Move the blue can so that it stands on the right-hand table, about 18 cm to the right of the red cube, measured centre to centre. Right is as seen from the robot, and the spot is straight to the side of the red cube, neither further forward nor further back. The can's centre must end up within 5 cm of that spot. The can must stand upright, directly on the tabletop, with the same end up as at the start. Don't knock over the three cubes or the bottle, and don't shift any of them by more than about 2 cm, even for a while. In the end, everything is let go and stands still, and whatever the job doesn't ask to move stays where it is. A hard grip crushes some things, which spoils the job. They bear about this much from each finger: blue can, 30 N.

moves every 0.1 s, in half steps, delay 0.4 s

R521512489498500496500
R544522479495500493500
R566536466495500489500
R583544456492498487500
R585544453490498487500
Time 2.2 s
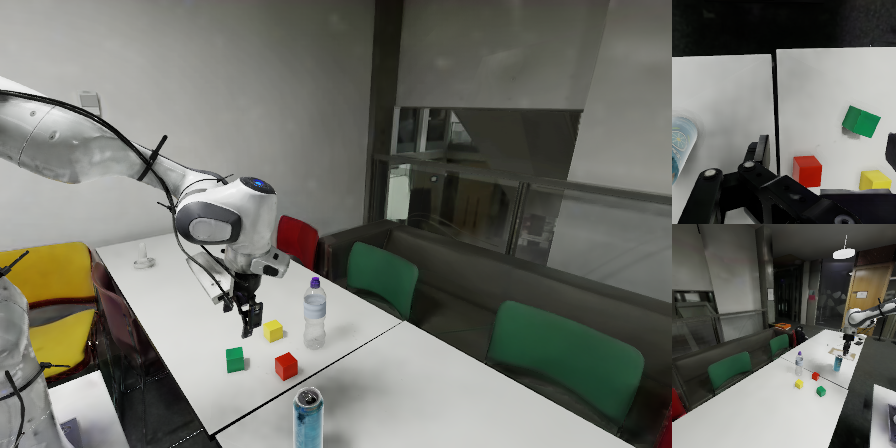C518 R447621419479597512435477573088e356513371

R591544451490496487500
R597542450490496487500
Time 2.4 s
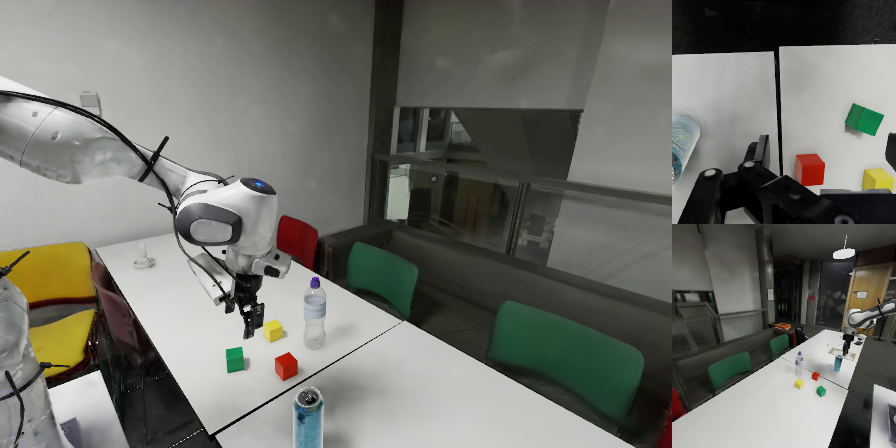C518 R449622419481597512436478573088e357513371

R593538452490496487500
R595538452488496487500
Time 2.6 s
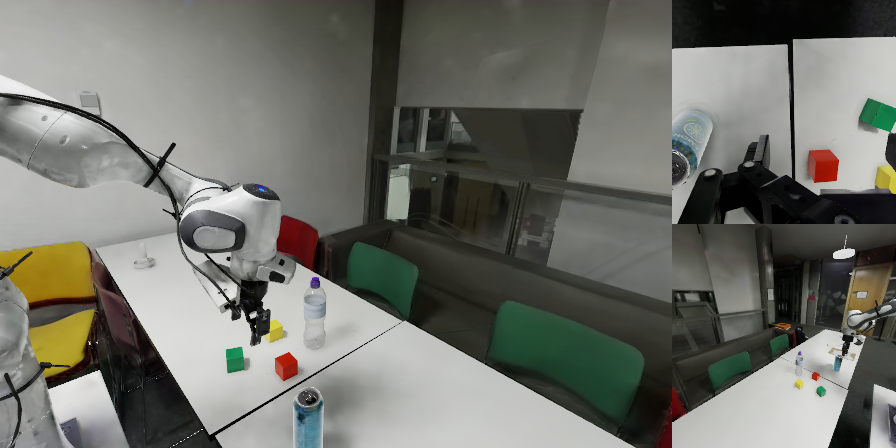C518 R453625416484598511435481574088e359513373

R597540450488496487500
R593538454488496487500
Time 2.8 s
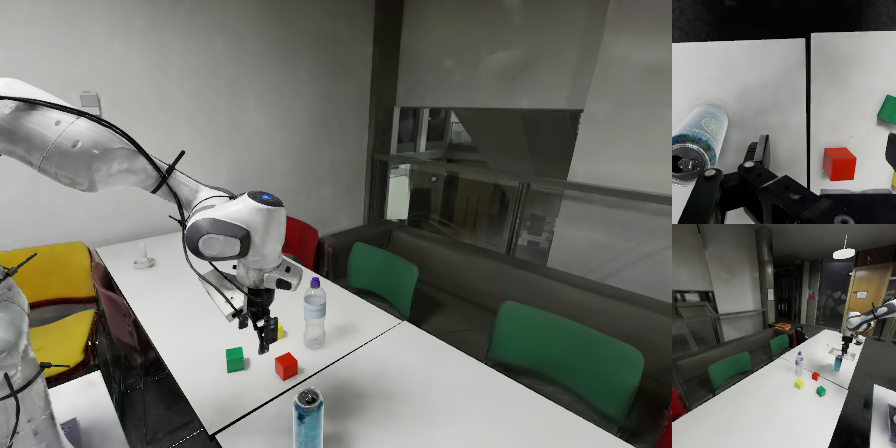C518 R458629414487599509435484574088e363514375

R593538452490496487500
R589536455491496489500
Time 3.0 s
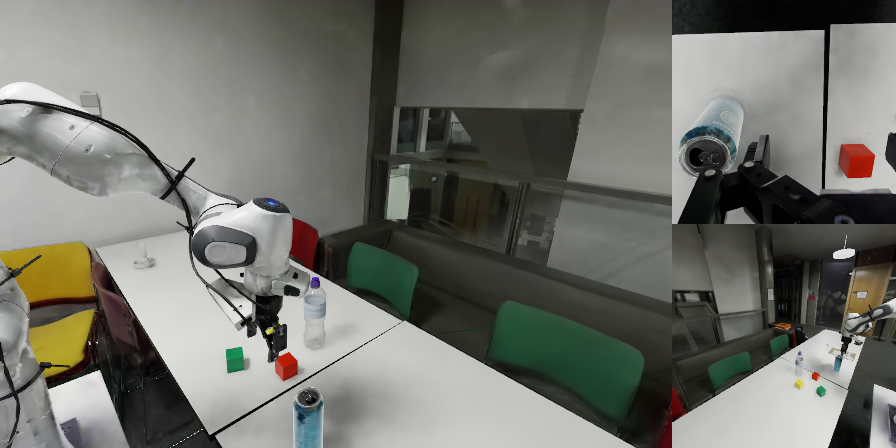C518 R464632411490599508434487574088e366514378

R582532458491496491500
R572526465493496493500
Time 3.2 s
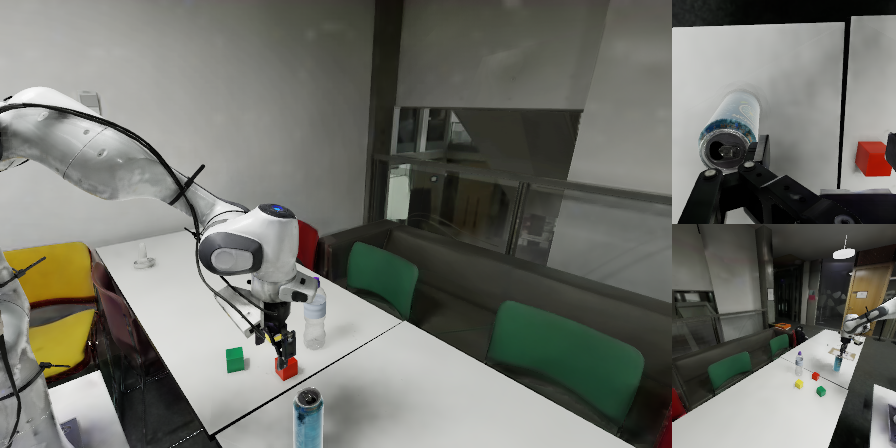C518 R469634408493600506434491575088e370515380

R557518475495496495500
R550514480
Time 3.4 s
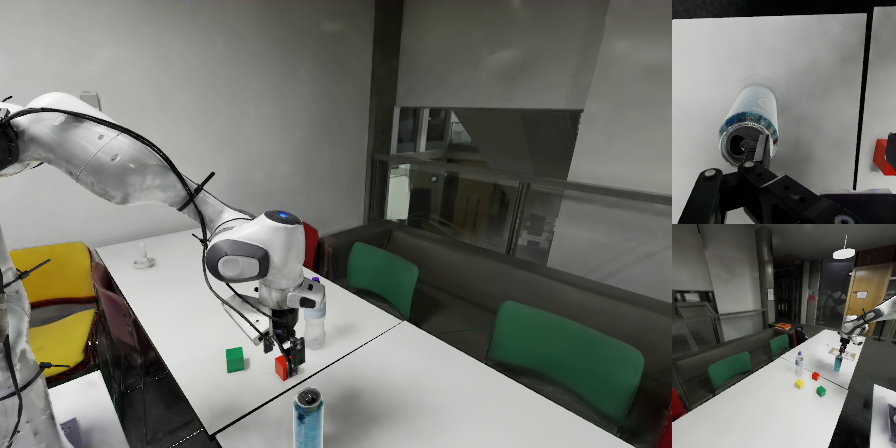C518 R475637405496600504434494575088e373516382

R544510483
R542508483
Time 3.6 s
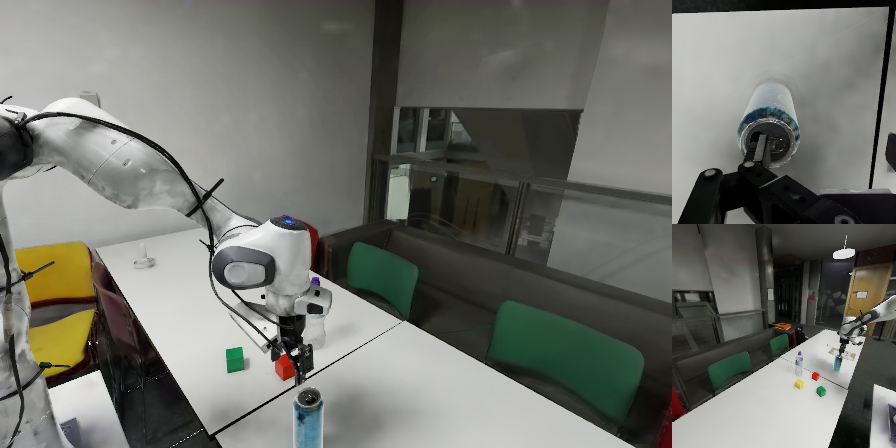C518 R479640403498600502433497574088e377517384

R540508483
R540508483
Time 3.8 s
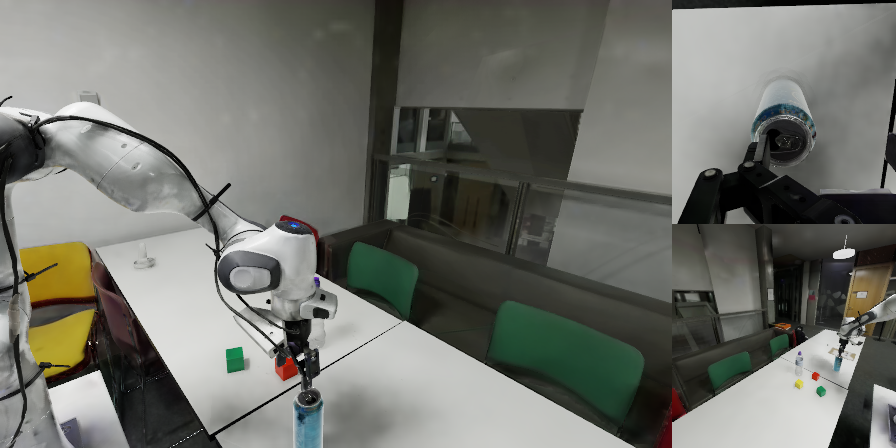C518 R482641401498600500433499574088e379518386

R539510485
R539510485
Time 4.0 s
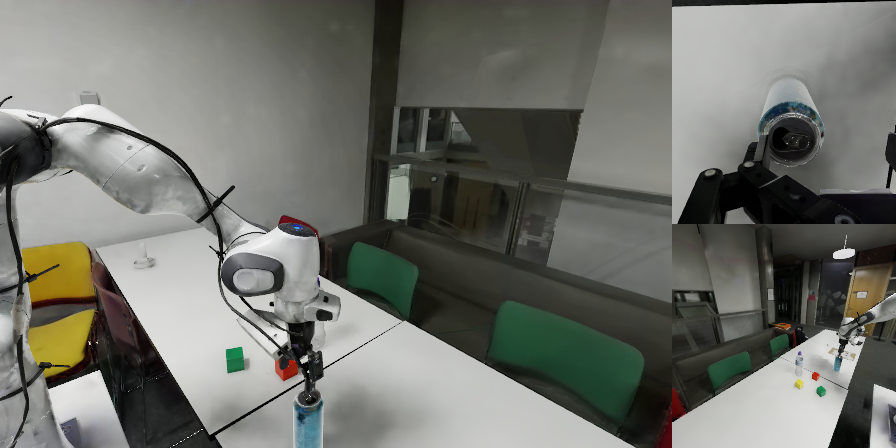C518 R484642400499600500433499574088e381518387

R535508488
R531504490
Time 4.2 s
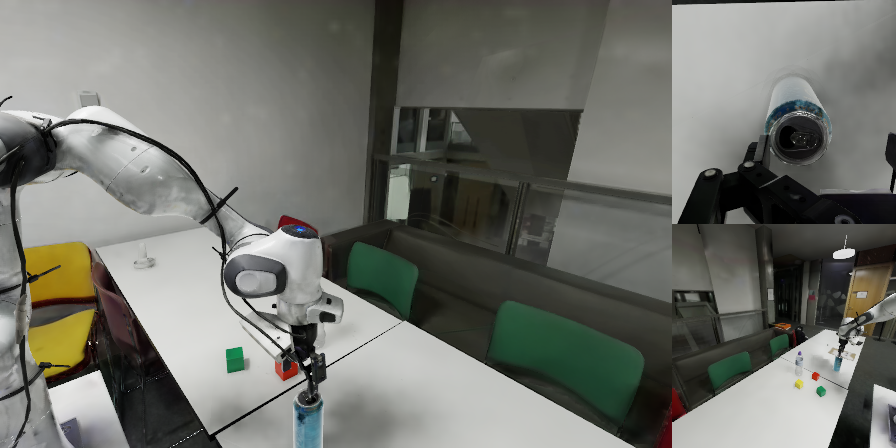C518 R485643399499600500433499574088e382519387

R525502493
R522500495
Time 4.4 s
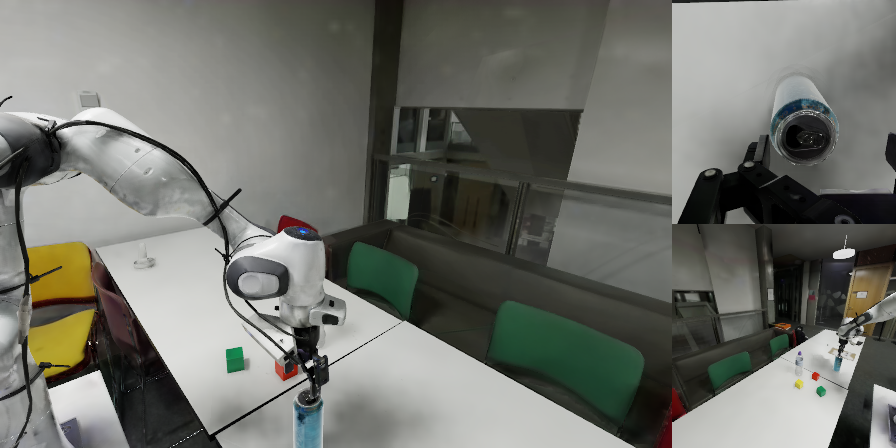C518 R486643399499600500433499574088e383520388

R520498496
R520498496
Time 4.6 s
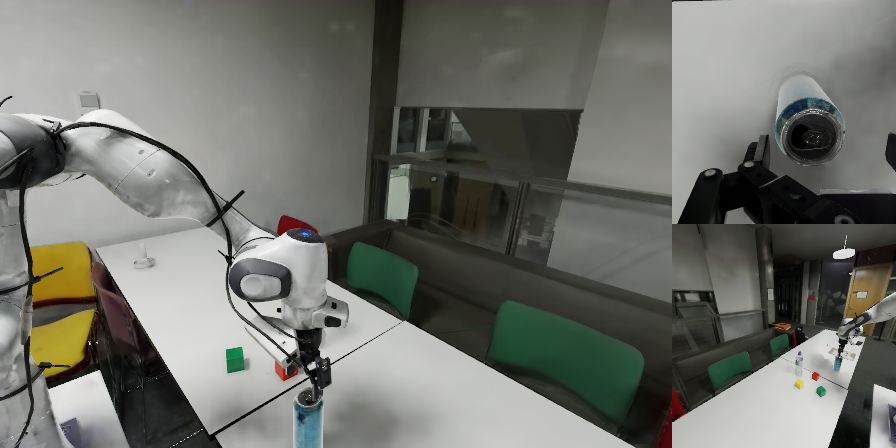C518 R487644398499600500433499574088e384520389

R517500494
R512500497
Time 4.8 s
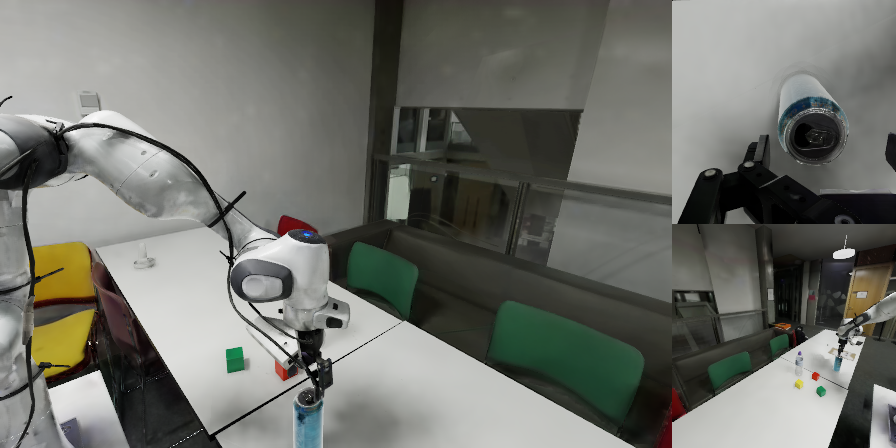C518 R488644398499600499433500574088e385520389

R506502499
hold
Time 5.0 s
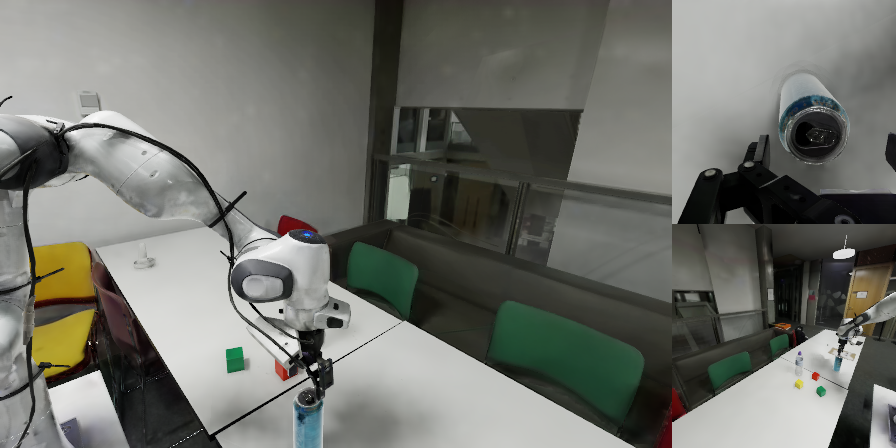C518 R488644398499600500432499574088e385520389

hold
hold
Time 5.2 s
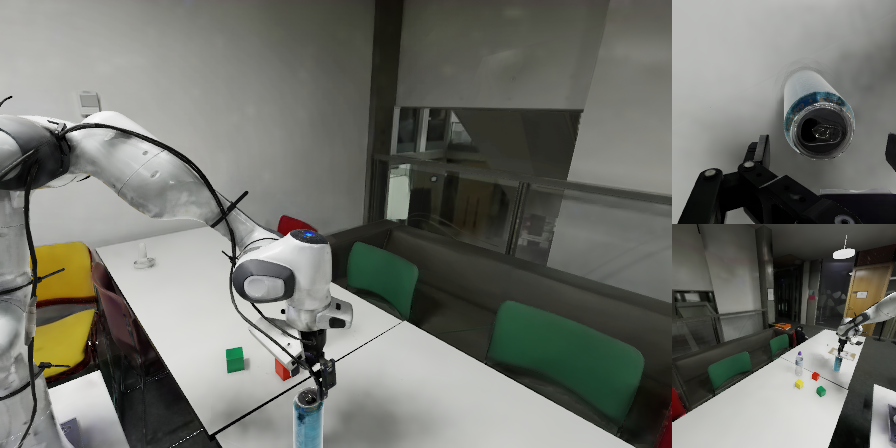C518 R490644397499600500432499574088e386521389

hold
hold
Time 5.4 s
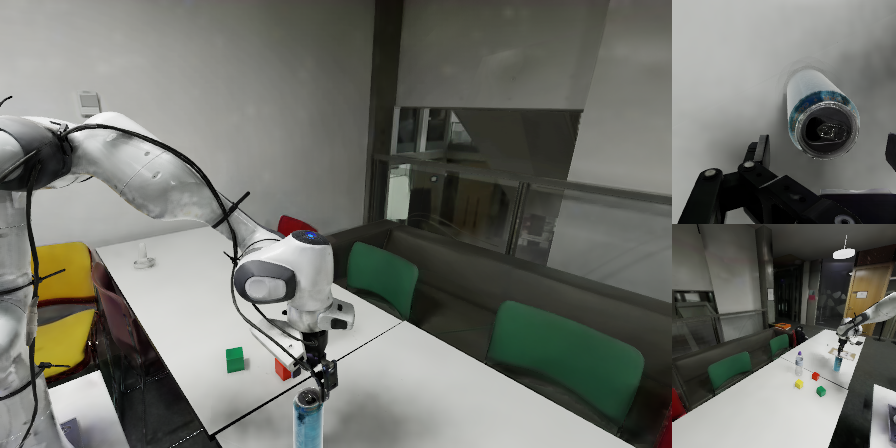C518 R490644397500600500432500573088e386521389

hold
hold
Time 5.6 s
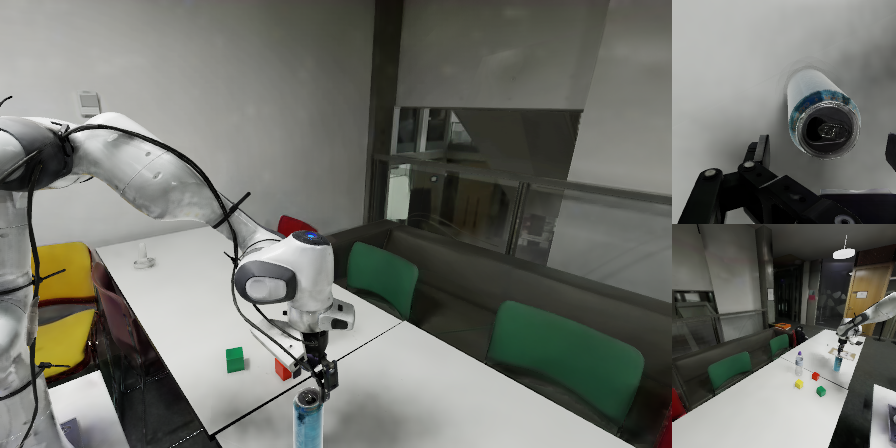C518 R491644397500600500432500573088e387521389

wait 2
R498524500
R498542500
R496558498
R494558497
R494554497
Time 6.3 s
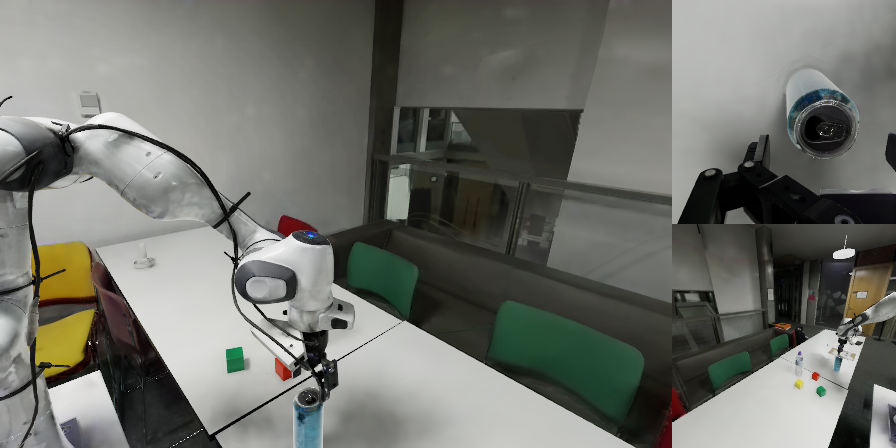C518 R491644398500600500432500573088e387521389

R494544497
R496536497
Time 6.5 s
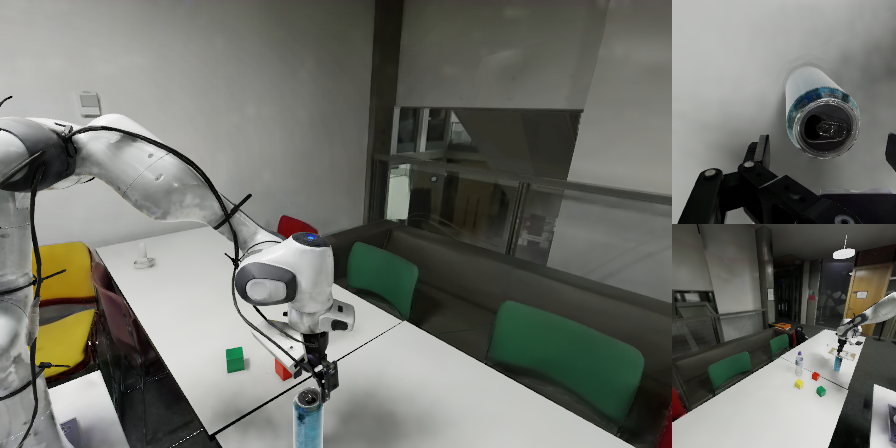C518 R491646398500600501432499574088e388522390

R494530497
R494526497
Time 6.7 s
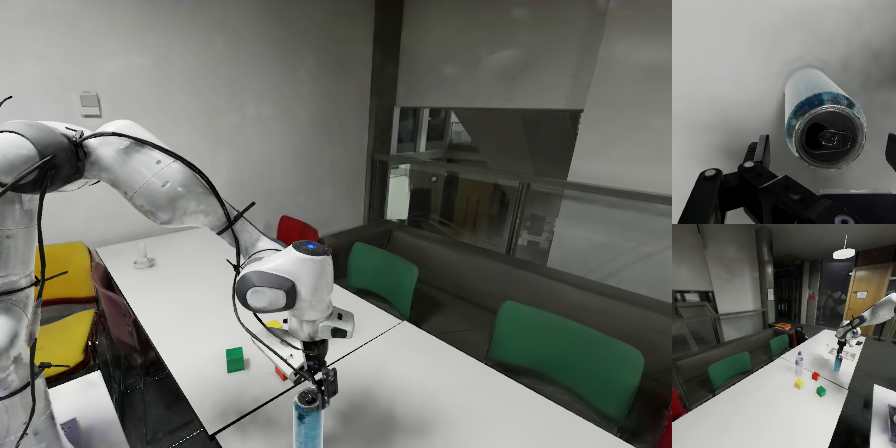C518 R491651398500600500432499574088e390523391

R494526497
R494526497
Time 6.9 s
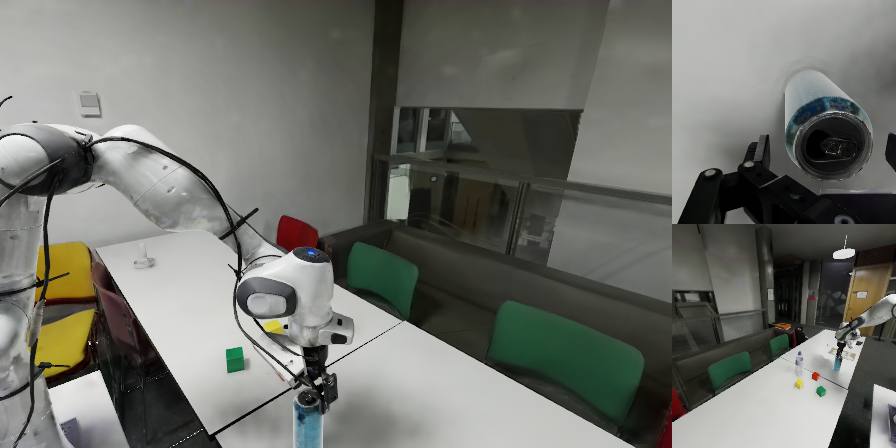C518 R491654398500600500432500574088e391524392

R494524497
R493520495
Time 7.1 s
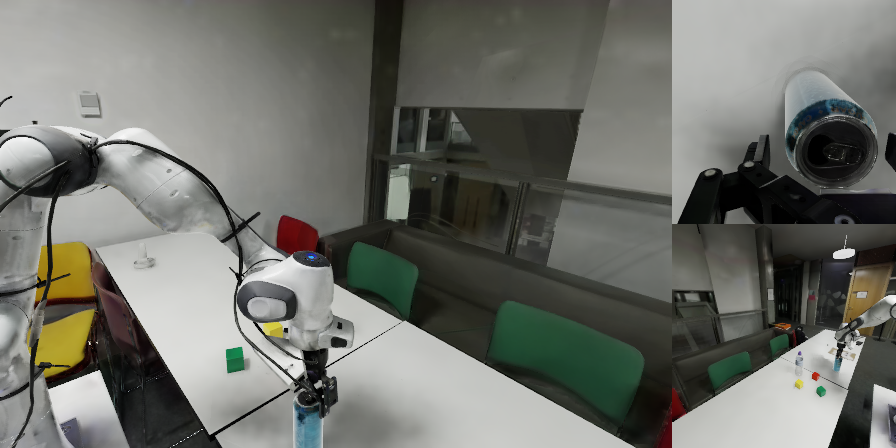C518 R491656398500600500432500574088e392525393

R493514495
R493508495
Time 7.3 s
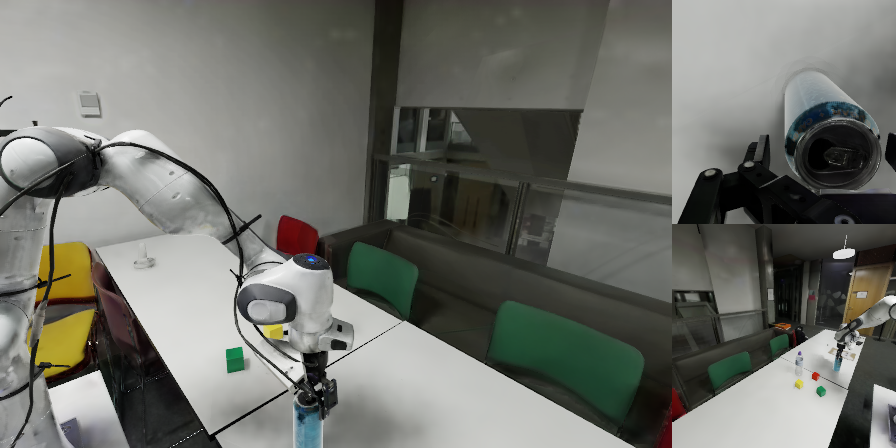C518 R491657398500600500432500574088e393525393

R494504497
R494504497
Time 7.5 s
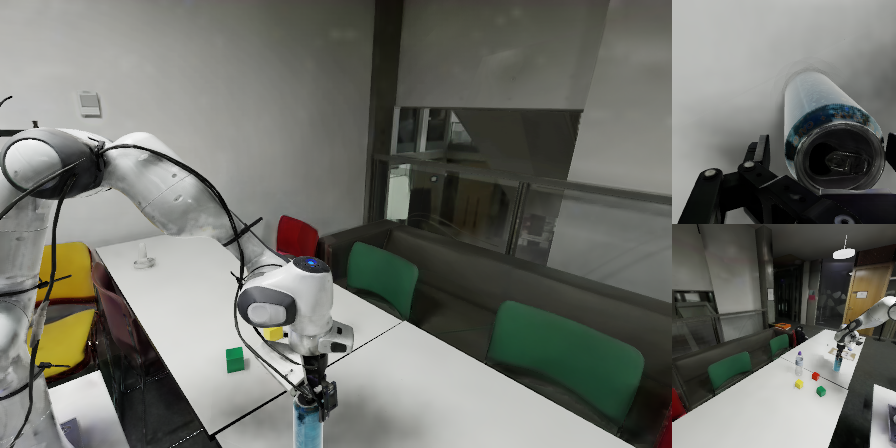C518 R491658398500600500432500574088e394526394

R494504499
R494502499
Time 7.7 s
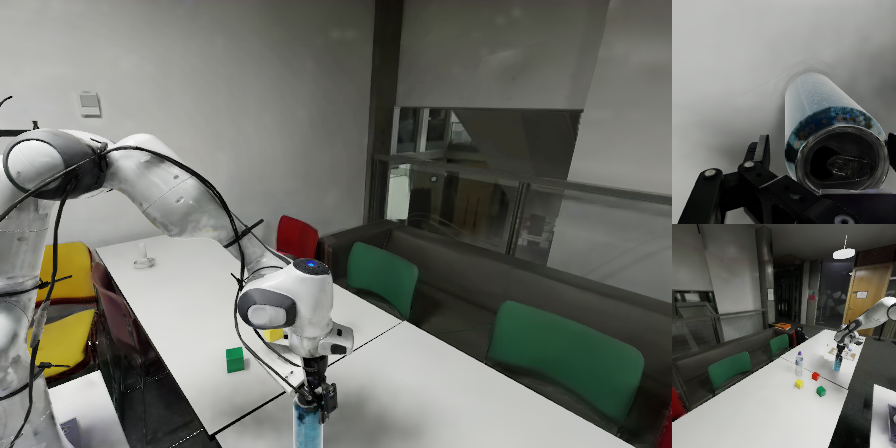C518 R491659398499600500432500574088e394526394

R496500498
hold
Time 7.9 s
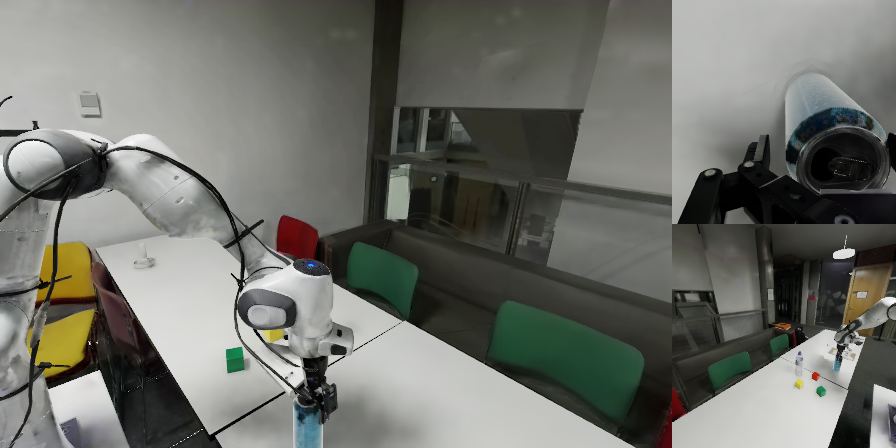C518 R491659398500600500432500574088e394526394

hold
hold
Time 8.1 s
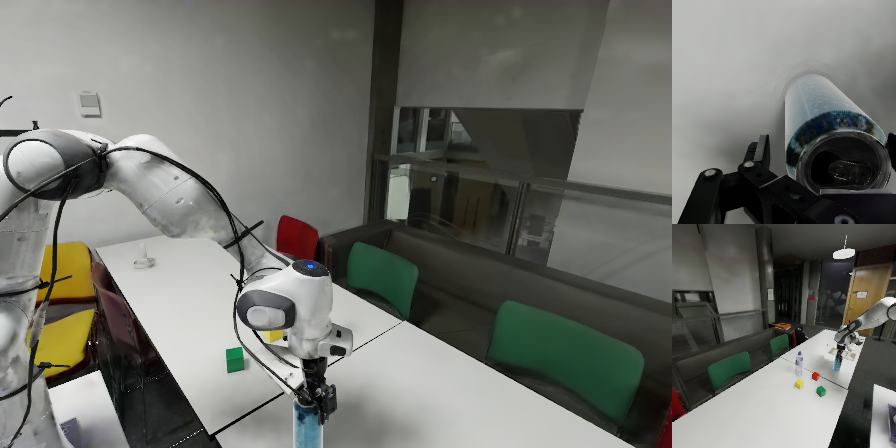C518 R490660398499600500432500573088e394526394

R498496502
R498496502
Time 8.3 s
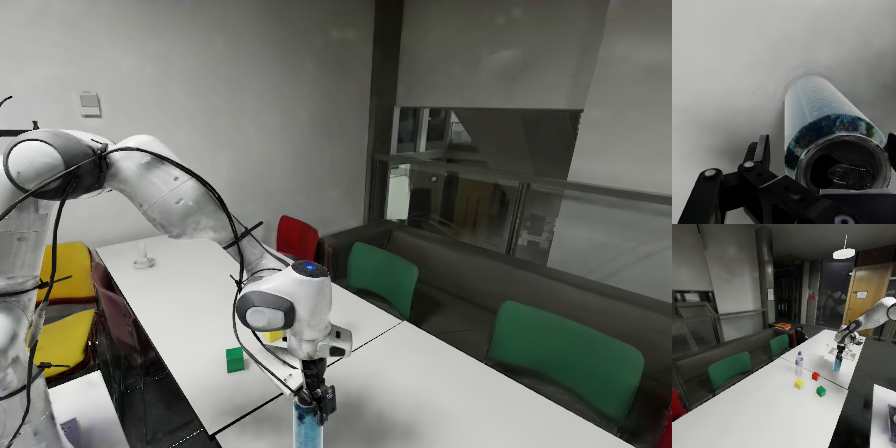C518 R490660398500600500432500573088e394526394

R498496502
hold
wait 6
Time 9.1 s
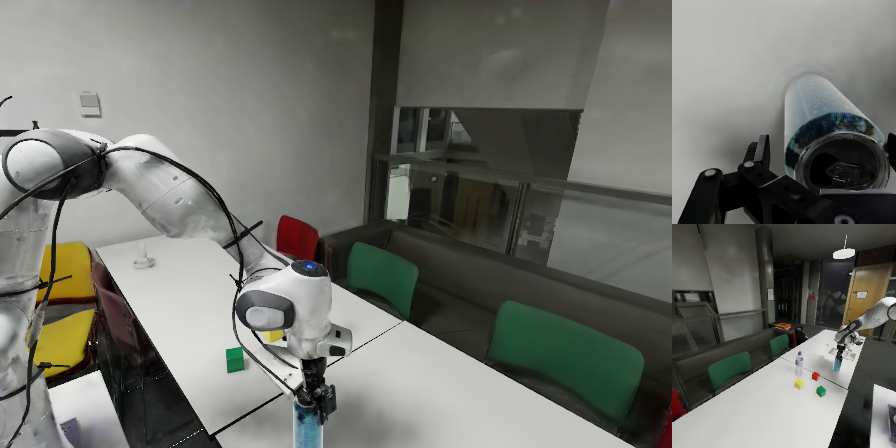C518 R490660398500600500432500573088e394526394

R500500500500500500477
R500500500500500500477
R500500500500500500480
R500500500500500500490
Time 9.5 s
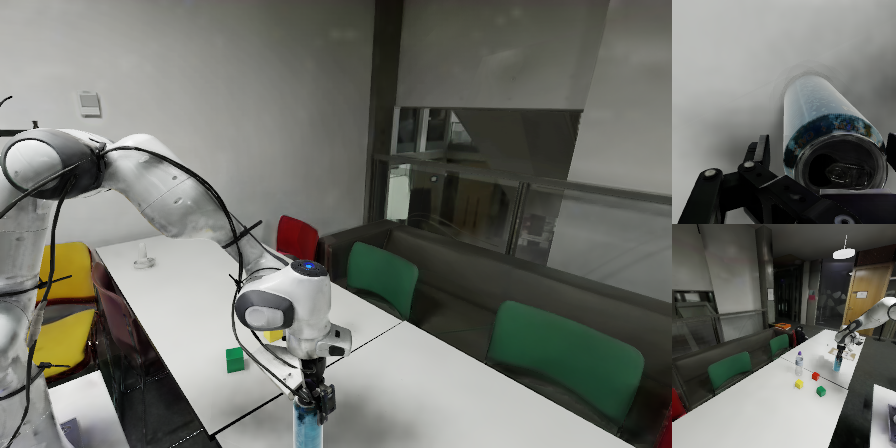C518 R490660398500600500432499573088e394526394

hold
hold
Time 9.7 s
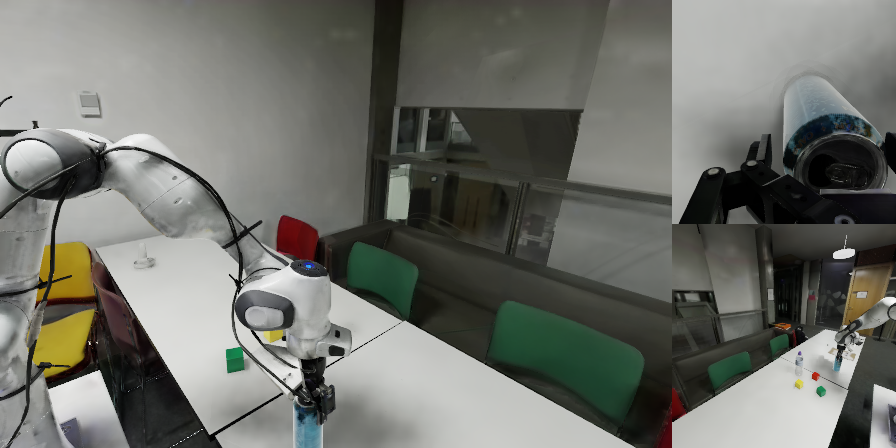C518 R490660398500600500432499573080e394526394

R500480500
R500462500
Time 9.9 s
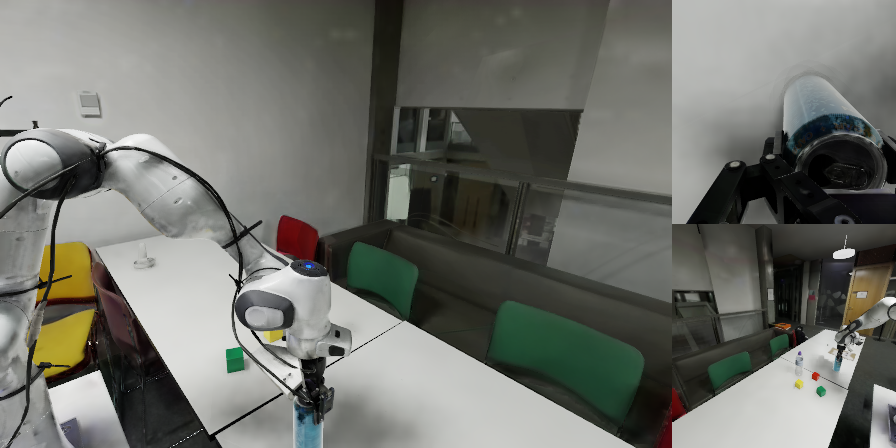C518 R490660398500600500432499573066e394526394

R500428500
R498400496
